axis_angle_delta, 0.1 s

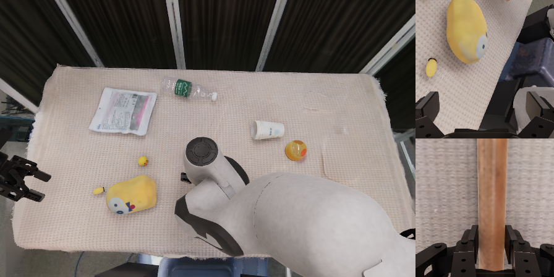R 384 15 44, -1 1 -100, 9 -100 -1, 25. L 299 429 202, -24 -68 -69, -63 -43 64, 85. Camera 231 -13 855, 36 3 -93, 9 -100 1

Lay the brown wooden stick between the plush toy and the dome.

right position: 0.1 0.1 -0.5; rotation: -0.70 -0.68 0.24 0.4; gripper: 0.0
left position: 0.0 0.0 0.0; rotation: 0.27 -0.54 0.80 0.1
